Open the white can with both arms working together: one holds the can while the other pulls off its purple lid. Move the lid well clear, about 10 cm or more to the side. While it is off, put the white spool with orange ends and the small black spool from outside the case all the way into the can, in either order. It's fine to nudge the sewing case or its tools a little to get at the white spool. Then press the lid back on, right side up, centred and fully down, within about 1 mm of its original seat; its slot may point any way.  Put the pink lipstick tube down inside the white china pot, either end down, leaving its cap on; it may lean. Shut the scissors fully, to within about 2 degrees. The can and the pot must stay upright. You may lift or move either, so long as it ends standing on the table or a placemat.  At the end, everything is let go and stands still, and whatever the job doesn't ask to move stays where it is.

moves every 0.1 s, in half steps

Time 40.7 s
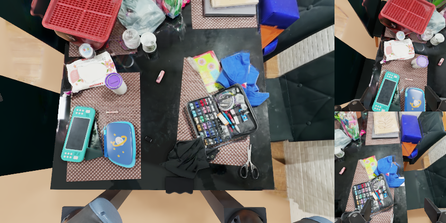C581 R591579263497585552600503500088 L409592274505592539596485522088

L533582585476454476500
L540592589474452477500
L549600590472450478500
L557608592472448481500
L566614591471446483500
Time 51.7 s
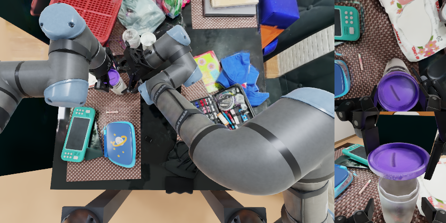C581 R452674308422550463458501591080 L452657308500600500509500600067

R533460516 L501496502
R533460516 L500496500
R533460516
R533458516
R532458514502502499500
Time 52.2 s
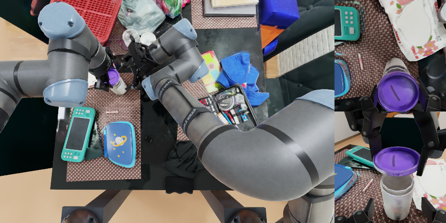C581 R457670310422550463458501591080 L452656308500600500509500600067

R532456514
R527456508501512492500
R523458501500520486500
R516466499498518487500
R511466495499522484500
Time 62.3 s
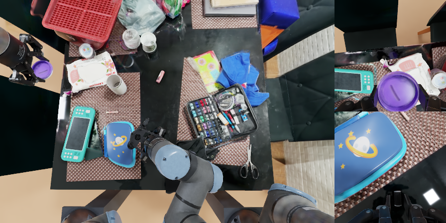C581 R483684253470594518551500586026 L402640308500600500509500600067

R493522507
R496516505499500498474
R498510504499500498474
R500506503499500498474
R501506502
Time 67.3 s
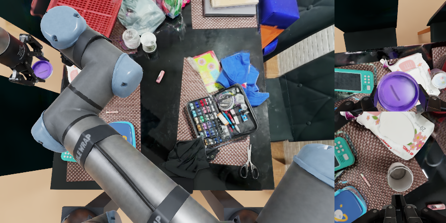C581 R455652304499600501550500586011 L402640308500600500509500600067

R496500529
R499504516
R500506507
R501508504
R500508503
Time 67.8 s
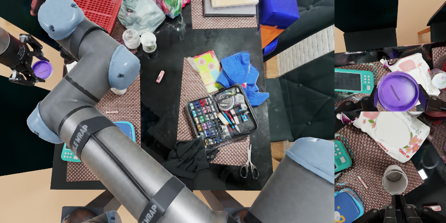C581 R455651306500600500550500586011 L402640308500600500509500600067

R501508502
R500506500
hold
hold
hold
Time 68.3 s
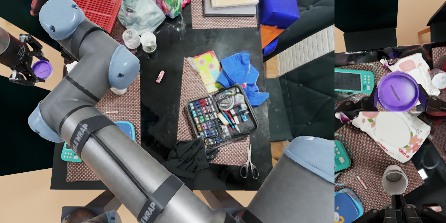C581 R455652307500600500550500586011 L402640308500600500509500600067

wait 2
R492508503
R486516505
R480526507
R474530508
R477536509
R480540507
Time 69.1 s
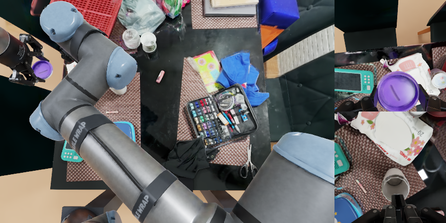C581 R453656307500600500550500586010 L402640308500600500509500600067

R486542505
R491544504
R496546501
R497548500
R499548498
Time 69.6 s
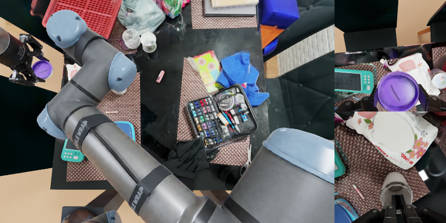C581 R451663308500600500550500586010 L402640308500600500509500600067

R499546498
R499544498
R499542498
R499532498500500500514
R499522498500500500505
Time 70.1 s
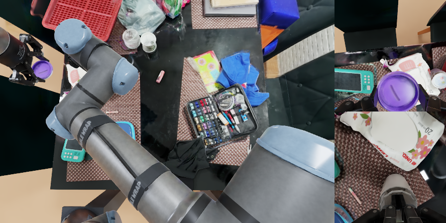C581 R451669308500600500550500586010 L402640308500600500509500600067

R499512498500500500505
R499506498500500500505
hold
hold
hold
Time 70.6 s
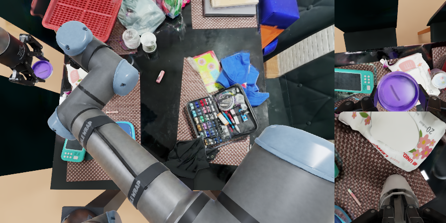C581 R451670308500600500550500586015 L402640308500600500509500600067

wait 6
R501490502
R501478502
R501468502
R500458503
R500450503
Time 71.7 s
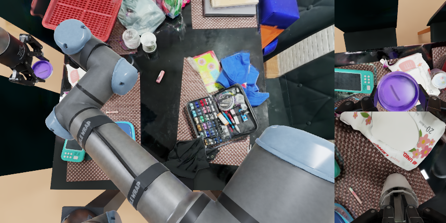C581 R451668308501600500550500586015 L402640308500600500509500600067

R498448501
R498448501
R498448501
R500446503
R500446503
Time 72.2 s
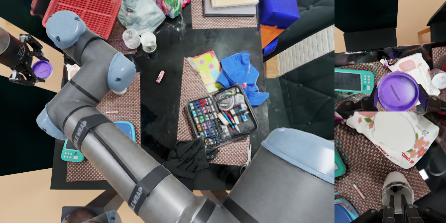C581 R451661308501600500550500586015 L402640308500600500509500600067

R500446503501500502510
R500446503501500502510
R500458503501500502510
R498468501501500502510
R498478501
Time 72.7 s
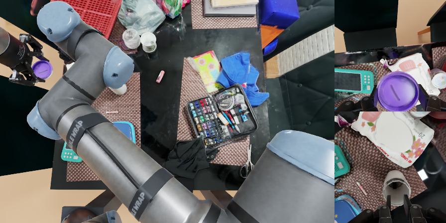C581 R451656308501600500550500586025 L402640308500600500509500600067

R498484501
R498488501
R500490503
R500490503
R501494502
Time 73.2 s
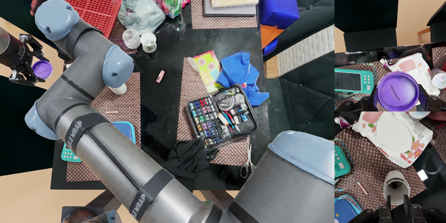C581 R451654308500600500550500586025 L402640308500600500509500600067

R500496500
hold
hold
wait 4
R506504501
R516506506500502503500
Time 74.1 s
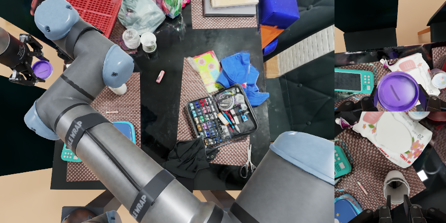C581 R451654308500600500550500586025 L402640308500600500509500600067

R537508511501504504500
R561510518503506508500
R589514523505510511500
R616520526509514516500
R644524524511516519500
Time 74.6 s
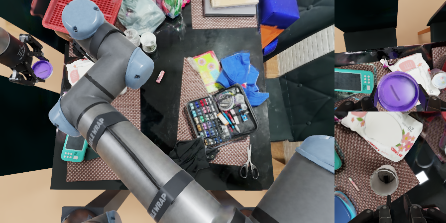C581 R461656311495600502554501584025 L402640308500600500509500600067

R669528518512518521500
R691530508514520524500
R711534494516522526500
R726534478518524526500
R740536459520526525500
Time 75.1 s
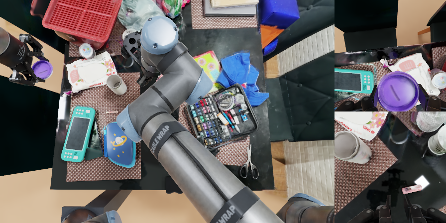C581 R490661312484598511562502578025 L402640308500600500509500600067

R745536438522526524500
R747534417522526524500
R688526429518518519500
R684524415518518519500
R681524402520518518500
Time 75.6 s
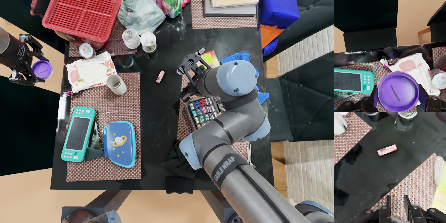C581 R524666301475594523571502570025 L402640308500600500509500600067

R687524383520520518500
R688524368521520517500
R678522360521520517500
R661518360520518515500
R641516367519516513500
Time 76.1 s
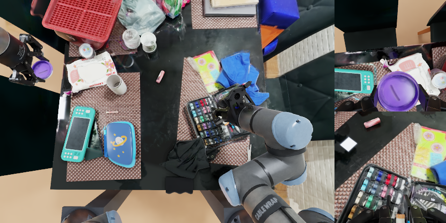C581 R551669283469588536578501563025 L402640308500600500509500600067

R617512381517514510500
R591508400515510507500
R563506426511508505500
R540504452507506503500
R522502472
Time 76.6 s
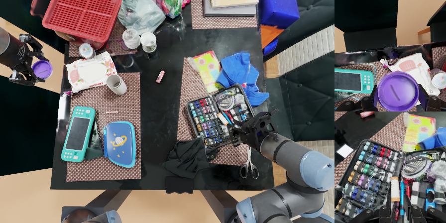C581 R564671269468584544581500559025 L402640308500600500509500600067

R511500488
R505500494
hold
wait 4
R495508506500498500500
R489516512
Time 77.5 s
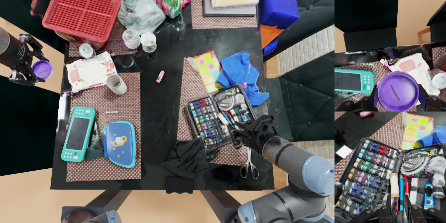C581 R565671267469584545582500558025 L402640308500600500509500600067

R484526519500496500500
R479532522
R479536522
R481540521500496500500
R484540516
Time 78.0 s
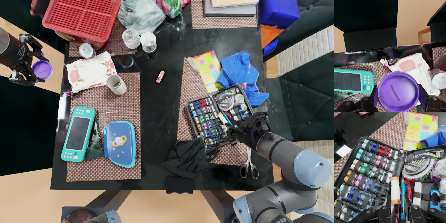C581 R563675270468584544581500559025 L402640308500600500509500600066

R488540514
R491536509
R493532507
R493526505
R495520503
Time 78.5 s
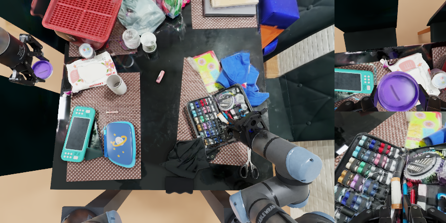C581 R562680272468584544580500559025 L402640308500600500509500600066

R497516502498498501475
R497510502498498501475
R497508500497498500475
R497506500
R499506498499500498483
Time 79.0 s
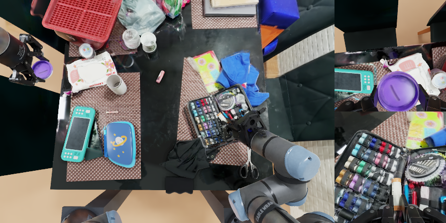C581 R561681272467583544580500560017 L402640308500600500509500600066

R500506497499500498483
R500506497499500498483
R500506497
R500506497
R500506497
R500506497
R500494497
R500484497
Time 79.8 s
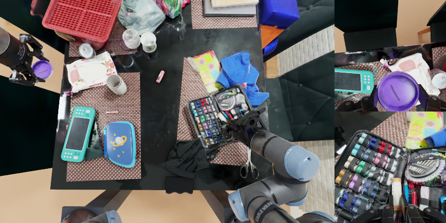C581 R561681272467584544580500560017 L402640308500600500509500600066

R500472497
R499462498
R498458501
R498456501
R498456501494506502490
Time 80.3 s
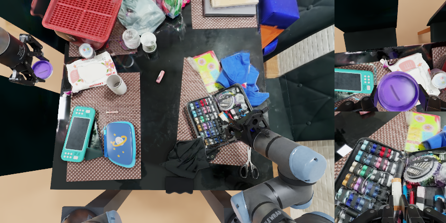C581 R561676272468584544580500560017 L402640308500600500509500600066

R498458501490510502490
R499458498483520504490
R499458498476526504490
R499460498475528506490
R499462498475528506490
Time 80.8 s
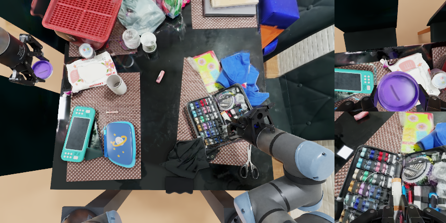C581 R561670272470587539586507551017 L402640308500600500509500600066

R497472500482522503490
R498482501490514502490
R498490501494508502490
R498494501
hold
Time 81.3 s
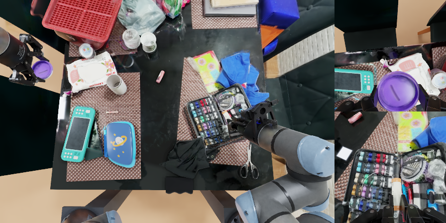C581 R561667272472589536589511544017 L402640308500600500509500600066

hold
hold
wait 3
R497500502
R489498508497504502490
R475494520493508505490
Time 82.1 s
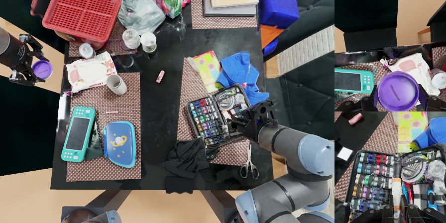C581 R561666272471589536590512543017 L402640308500600500509500600067

R454488532487514509490
R435484546480518514490
R414480558475524517490
R395476569471530521490
R376472577466536524490
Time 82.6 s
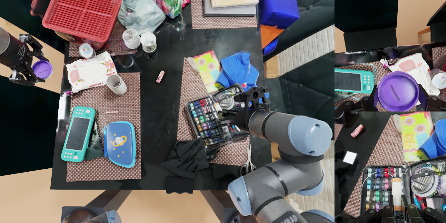C581 R551663280468590530592522531017 L402640308500600500509500600067

R360468583460542526490
R344466588455546527490
R331464587450550526490
R318464586446552523490
R309464583443554523490
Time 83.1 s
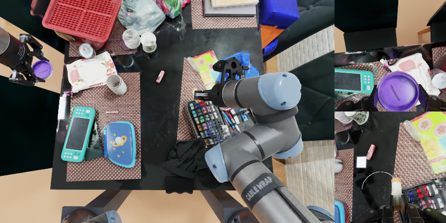C581 R527657293461591517592539501017 L402640308500600500509500600067

R302464576441556520490
R297466569438558516490
R294468559436558513490
R294470552434558510490
R296472540434558507490
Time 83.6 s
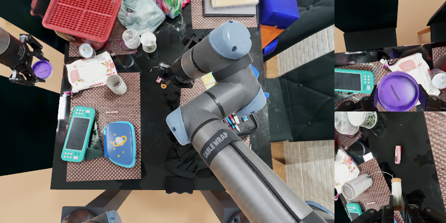C581 R497652304456590501582541461017 L402640308500600500509500600067

R300476533435556502490
R308478522437554500490
R319482514439552496490
R331484506442548494490
R345488499447544494490
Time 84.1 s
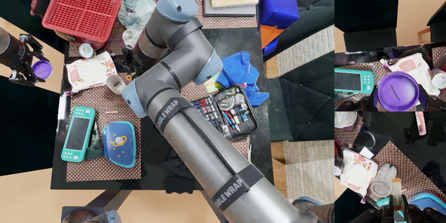C581 R469647308453587485567524429017 L402640308500600500509500600067

R360490496451540493490
R378494493457536491490
R398496491463530492490
R420498490470524492490
R441500490478516493490
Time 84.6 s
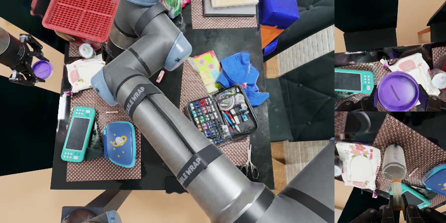C581 R452645307452584475553505415017 L402640308500600500509500600067

R461504493487510495490
R477506494493506497490
R488506496
R493506497
R496506498
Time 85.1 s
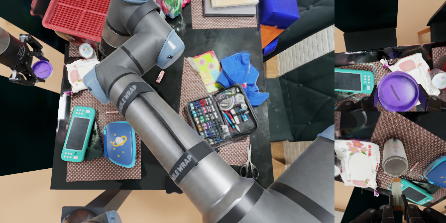C581 R448645306453584473550500413017 L402640308500600500509500600067

R496506498
R496508498
R499506498
R499506498
hold
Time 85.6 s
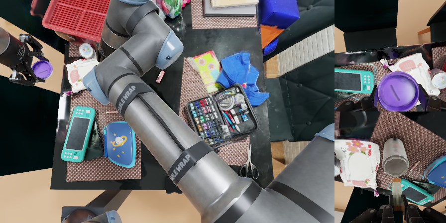C581 R448646306453584473550500413017 L402640308500600500509500600067

hold
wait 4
R504508502
R508518504
R508528504
R508536504
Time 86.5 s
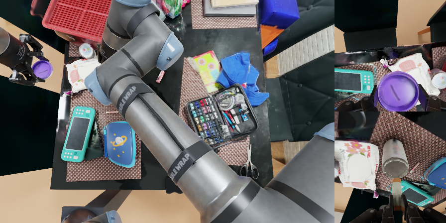C581 R448648306453584473550500413017 L402640308500600500509500600067

R507540503
R504542502
R504542502
R502542503
R501542502
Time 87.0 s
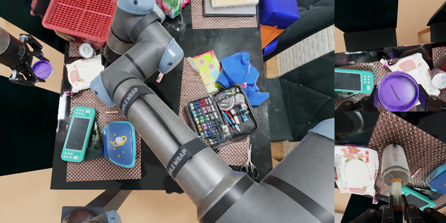C581 R449654306453584473550500413017 L402640308500600500509500600067

R501542502
R501542502
R501540502
R501538502
R501538502
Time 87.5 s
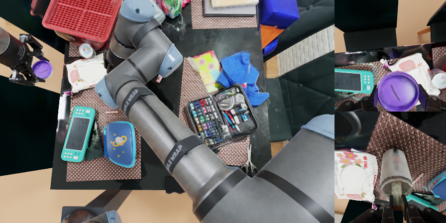C581 R449660306453584473550500413017 L402640308500600500509500600067

R501528502500500500514
R501520502500500500506
R501510502500500500506
R501506502500500500506
hold
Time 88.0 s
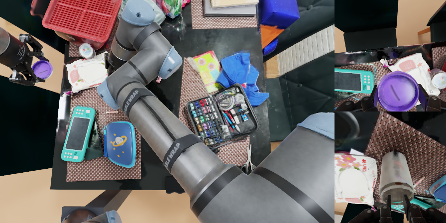C581 R449663306453584473550500413023 L402640308500600500509500600066

hold
hold
hold
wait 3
R500488500
R500478500
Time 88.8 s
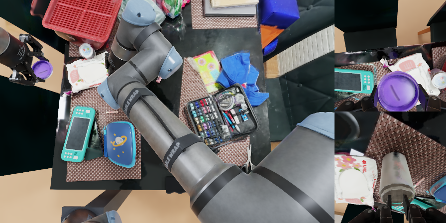C581 R449663307453584473550500413023 L402640308500600500509500600066

R500468500
R500456500
R498448501
R500448500
R501448502505496497500
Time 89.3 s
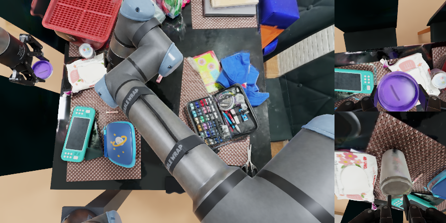C581 R449658306453584473550499413023 L402640308500600500509500600066

R504450502508494494500
R510452503515488487500
R511454502523484481500
R514454502527480476500
R517454503530478474500
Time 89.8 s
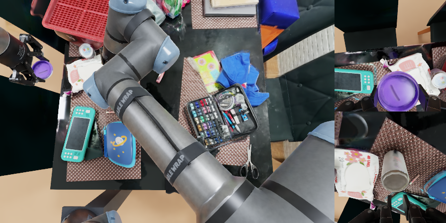C581 R451653307462589477555502417023 L402640308500600500509500600066

R518452505532476473500
R518452505534476471500
R519452506534476471500
R521452505534476471500
R518454505530478474509
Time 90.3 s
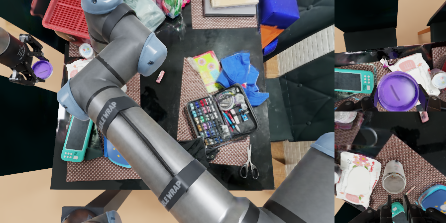C581 R454647308478597489566506425023 L402640308500600500509500600066

R515458504527480476509
R510466503520486483509
R506474501514490488509
R502482499508494494500
R499486498503496498500
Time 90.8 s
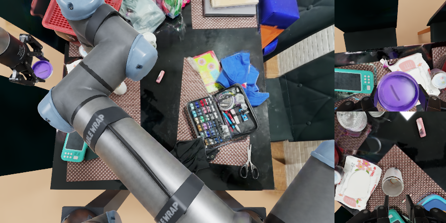C581 R456644308487599497571507430032 L402640308500600500509500600066

R499488498
R497490500
R497490500
R497492500
R499496498
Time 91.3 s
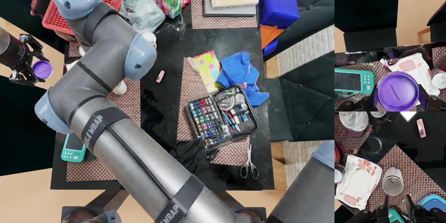C581 R456643308488599497572507431032 L402640308500600500509500600066

hold
hold
hold
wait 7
R509512506505498497500
R530546515515492490500
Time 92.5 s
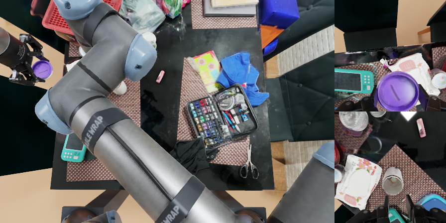C581 R456643308488599498572507431032 L402640308500600500509500600066

R563588527528482480500
R600628535541472468500
R636652541552464459500
R664656539558458450500
R678642531558458447500
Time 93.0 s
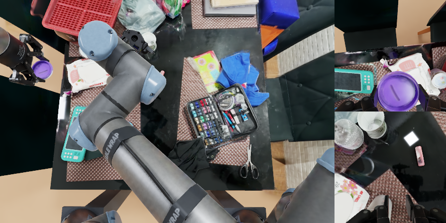C581 R472662313503598518583508444032 L402640308500600500509500600066

R671614521552462449500
R638580513540470460500
R595548507527480472500
R556524503516488484500
R530510501509494491500
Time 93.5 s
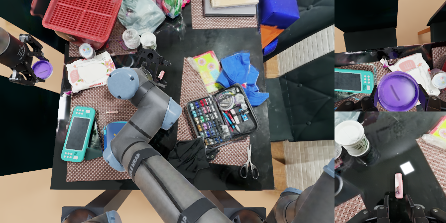C581 R491674316517591538590501457032 L402640308500600500509500600066

R513504501504498495500
R506500501
hold
hold
hold
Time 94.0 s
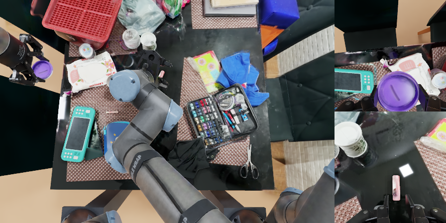C581 R492675316519590540591499458032 L402640308500600500509500600066

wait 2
R500508503
R501520504501502502500
R505530507
R506540508500504500500
R510544510
R511546512
